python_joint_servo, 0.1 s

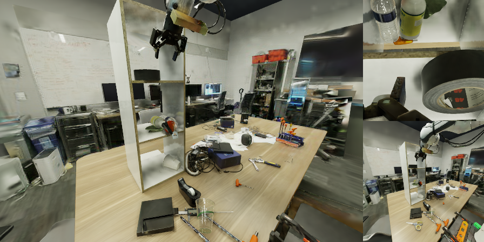R joints -2 3 9 -91 -2 128 7, 705 70 700, 55 2 -84, 0 100 2, 79. Camera 162 370 601, 78 -55 -28, -58 -82 -1
arm.servo_j([-0.041, 0.047, 0.153, -1.590, -0.036, 2.230, 0.121])
arm.gripper.move(0.079)

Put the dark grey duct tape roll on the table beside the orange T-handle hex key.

arm.servo_j([-0.039, 0.244, 0.151, -1.312, -0.068, 2.156, 0.092])
